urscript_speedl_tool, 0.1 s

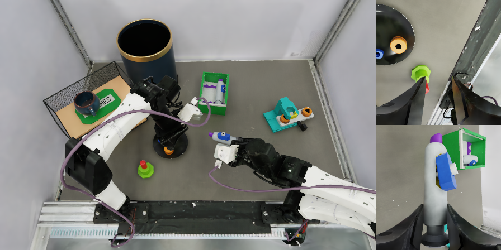R 146 798 365, -53 52 67, 17 -71 69, 32. L -82 777 362, 39 91 -15, 33 -29 -90, 39. Camera 965, -3 87 48, 100 3 0

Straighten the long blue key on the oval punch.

speedl(in_tool([0.015, 0.008, -0.012, 0.30, 0.38, -0.19]), a=5) # right
rq_move(255) # right
speedl(in_tool([0.119, 0.025, -0.010, -0.30, 0.30, 0.32]), a=5) # left
rq_move(137) # left
